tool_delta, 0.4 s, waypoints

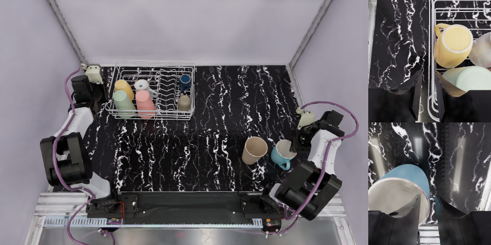R 445 857 374, -1 91 41, 100 0 0, 23. L -357 793 620, 1 47 88, 100 0 -1, 21. Camera 952, -1 86 50, 100 1 0

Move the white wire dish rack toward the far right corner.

R504502501499502497501 L502500500500500500499
